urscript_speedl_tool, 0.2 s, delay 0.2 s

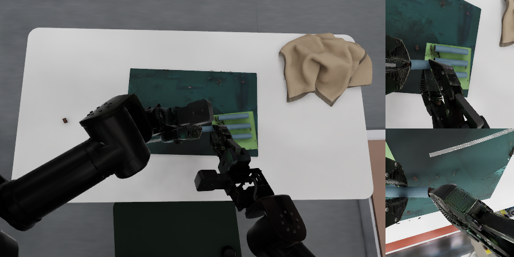R 107 765 132, -29 59 75, 23 -72 66, 17. L 53 738 129, 51 86 8, 16 0 -99, 5. Camera 850, 5 98 17, 100 -5 0

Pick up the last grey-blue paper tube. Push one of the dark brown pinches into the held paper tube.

speedl(in_tool([-0.006, -0.002, 0.000, 0.00, -0.02, 0.00]), a=5) # right
rq_move(226) # right
speedl(in_tool([-0.002, 0.000, 0.001, 0.00, 0.00, 0.00]), a=5) # left
rq_move(247) # left
